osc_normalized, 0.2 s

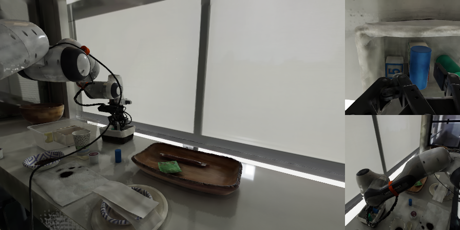R 729 344 68, 6 3 -100, -19 98 2, 41. Camera 1 -468 407, 85 49 -21, 50 -86 3

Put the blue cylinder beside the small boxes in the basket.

[-0.021, -0.005, 0.073, 0.008, 0.005, 0.004, 0.07]
